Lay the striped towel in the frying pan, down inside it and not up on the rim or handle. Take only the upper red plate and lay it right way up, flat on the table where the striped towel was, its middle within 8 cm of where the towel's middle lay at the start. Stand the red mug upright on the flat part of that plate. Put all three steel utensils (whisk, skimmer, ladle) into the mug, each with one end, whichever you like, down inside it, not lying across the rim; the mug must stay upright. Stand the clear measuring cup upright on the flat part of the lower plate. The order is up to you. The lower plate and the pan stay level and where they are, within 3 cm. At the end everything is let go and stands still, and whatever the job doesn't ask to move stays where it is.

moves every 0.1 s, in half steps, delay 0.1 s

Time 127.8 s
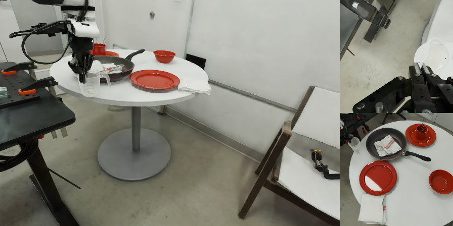C532 R424568399488599502512500599005e379404381

R512388511
R516354520
R530372538
R542404549
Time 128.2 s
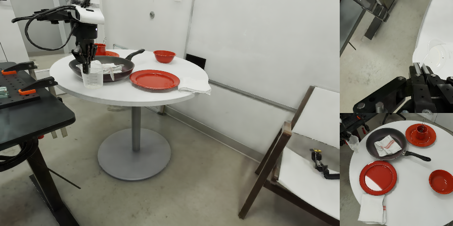C532 R429557401489599502511500599004e371401376

R550442553
R536474539495502503496
R542492541493502504496
R550504546494504506496
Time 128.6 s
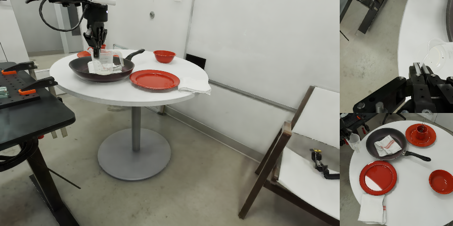C532 R437547408491600504511497599004e367399373

R561508555494504506496
R551508547494504506496
R552508552494504506496
R556508554494504506496
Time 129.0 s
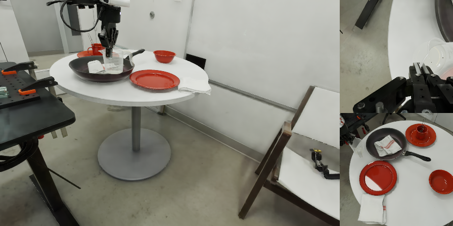C532 R446548415491600503510498599004e373402379

R563504561496506505496
R551504550496506505496
R555504552496506505496
R557504556497506507496
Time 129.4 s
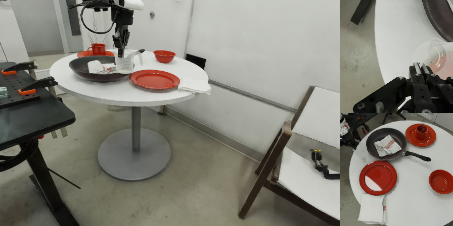C532 R455549422491600503510498599004e380406384

R565502560496506505496
R552502549496504505496
R555504552494504506496
R559504555494504506496
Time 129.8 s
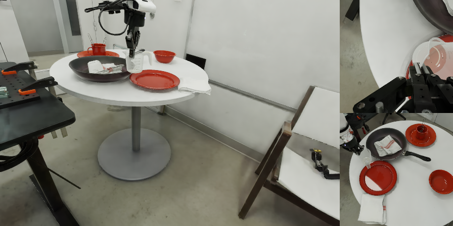C532 R465550430491600503510498599004e387410389

R567502561496506505496
R553500551496506505496
R556506551496506505496
R557512553496506505496
